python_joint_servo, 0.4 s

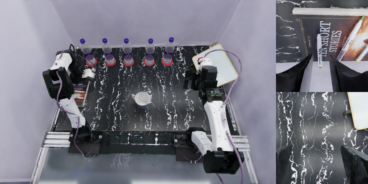R joints 1 51 53 -38 -1 2, 276 -296 227, 81 2 -59, 2 -100 0, 90. L joints 17 115 92 -70 5 104, 353 430 72, -2 -10 -99, -100 -3 3, 30. Camera -214 -38 958, 49 5 -87, 6 -100 -3
right.servo_j([0.026, 0.898, 0.917, -0.661, -0.010, 0.029])
right.gripper.move(0.090)
left.servo_j([0.291, 2.013, 1.606, -1.228, 0.080, 1.816])
left.gripper.move(0.030)

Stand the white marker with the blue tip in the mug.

right.gripper.move(0.091)
left.servo_j([0.291, 2.022, 1.528, -1.126, 0.079, 1.819])
left.gripper.move(0.029)
